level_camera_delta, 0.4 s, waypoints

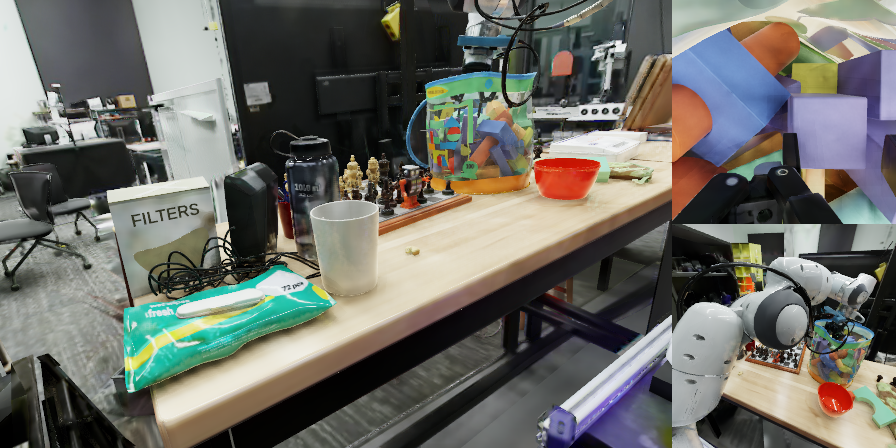R 359 64 1045, -21 95 -22, -94 -14 31, 47. Camera 271, -3 32 95, 100 8 0

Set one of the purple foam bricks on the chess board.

R504507496498500500453
